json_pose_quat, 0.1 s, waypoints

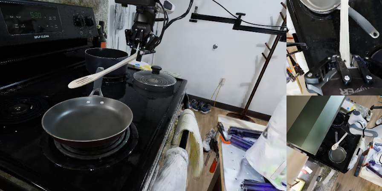R 513 -47 154, 5 24 -97, 96 -29 -2, 26. Camera 300 523 300, 25 -86 -44, -94 -33 12
{"arm": {"position": [0.513, -0.047, 0.154], "rotation": [0.081, -0.798, -0.589, -0.094], "gripper": 0.026}}

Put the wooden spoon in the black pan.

{"arm": {"position": [0.470, 0.019, 0.118], "rotation": [0.073, -0.807, -0.577, -0.100], "gripper": 0.000}}
